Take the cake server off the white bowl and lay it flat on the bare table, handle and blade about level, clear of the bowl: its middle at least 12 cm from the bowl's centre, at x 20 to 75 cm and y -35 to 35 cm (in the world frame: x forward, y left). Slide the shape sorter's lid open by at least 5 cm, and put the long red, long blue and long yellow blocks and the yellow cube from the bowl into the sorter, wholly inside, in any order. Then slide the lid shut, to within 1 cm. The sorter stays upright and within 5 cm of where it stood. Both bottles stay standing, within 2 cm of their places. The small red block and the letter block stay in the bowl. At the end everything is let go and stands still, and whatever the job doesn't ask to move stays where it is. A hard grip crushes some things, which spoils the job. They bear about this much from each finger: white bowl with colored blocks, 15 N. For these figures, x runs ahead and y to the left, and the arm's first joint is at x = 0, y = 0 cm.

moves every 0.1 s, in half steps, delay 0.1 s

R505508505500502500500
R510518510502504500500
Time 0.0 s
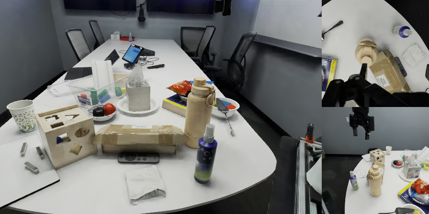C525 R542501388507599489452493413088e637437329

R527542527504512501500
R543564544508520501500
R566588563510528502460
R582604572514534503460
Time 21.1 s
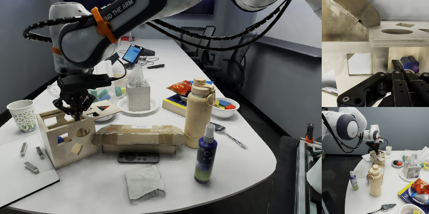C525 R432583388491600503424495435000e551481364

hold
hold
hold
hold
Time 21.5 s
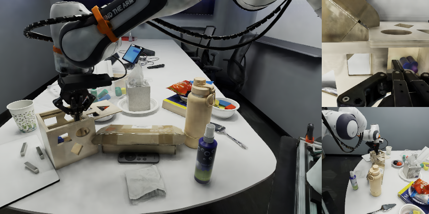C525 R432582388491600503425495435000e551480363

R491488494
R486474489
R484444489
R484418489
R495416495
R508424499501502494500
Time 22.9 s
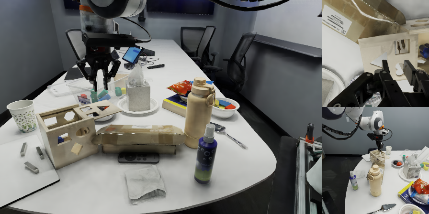C525 R455556401495600502415497447035e569458363

R667468563503538496533
R661472562502538498523
R657476563502538498514
R655480565502536500506
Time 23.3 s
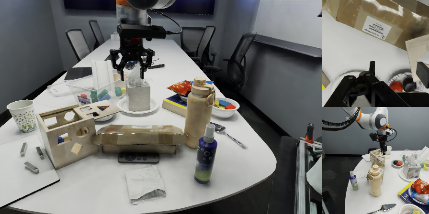C525 R480552412498600503407499462069e583447361

R651484566502536500500
R648488568504536501500
R644494569504536501500
R640498568504538501500
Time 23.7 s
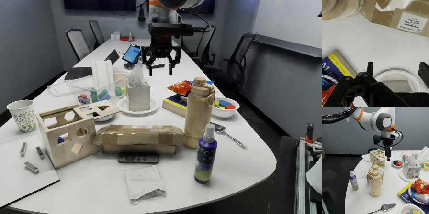C525 R504551424500600503402501479072e595441358

R636502570504538501500
R633506573504538501500
R630512577506536501500
R630518579506536501500
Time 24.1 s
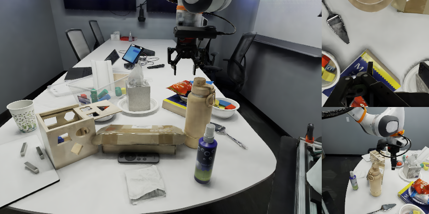C525 R528554435502600502400502496072e604438356

R628524580506536501500
R627530584506536499500
R623536586506536499500
R620542589509536498500
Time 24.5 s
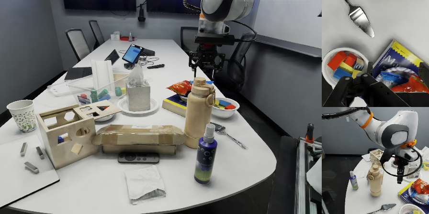C525 R550560445502600502401501515072e608437357

R617554593509538498500
R613566596507538495500
R606580597507540495500
R600592598507540495500
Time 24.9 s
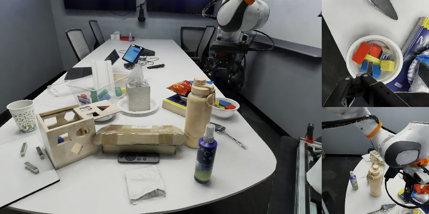C525 R571568455502600504406501533072e610438361

R579596590505540495500
R564596581505540495500
R534576569505532495500
R513554563505524497500
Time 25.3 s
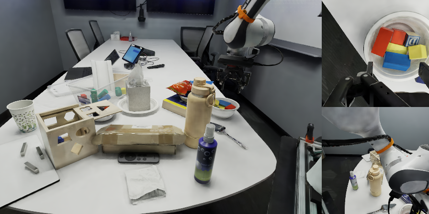C525 R587582462504600504414501551072e606442371

R494528556505516497500
R487510550505510497500
R485500546505506497500
R484496542
